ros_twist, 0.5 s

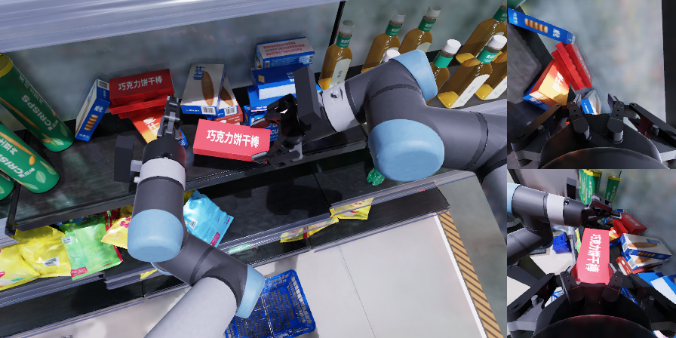R 484 -112 1194, 27 74 -61, 96 -25 13, 64. L 596 48 1204, 98 -16 -12, 5 -39 92, 56. Camera 159 -6 1631, 51 -15 -85, -28 -96 0

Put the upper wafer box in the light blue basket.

right_twist: {linear: {x: -0.126, y: -0.073, z: -0.216}, angular: {x: -0.16, y: 0.05, z: 0.17}}
right_gripper: {position: 0.054}
left_twist: {linear: {x: -0.006, y: -0.009, z: -0.004}, angular: {x: 0.10, y: 0.01, z: -0.05}}
left_gripper: {position: 0.056}
